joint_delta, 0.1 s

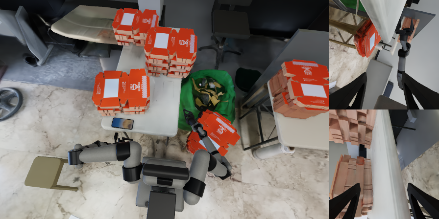R joints 2 47 -25 -107 110 8 -5, 499 -124 34, 80 55 -24, -10 -27 -96, 69. L joints -25 93 -77 -98 114 33 -61, 206 264 49, 43 -86 -28, 36 -12 92, 51. Camera -35 14 1244, 41 2 -91, 10 -99 2

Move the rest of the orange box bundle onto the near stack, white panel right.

R529500526503494488509501 L524475483486499464510501
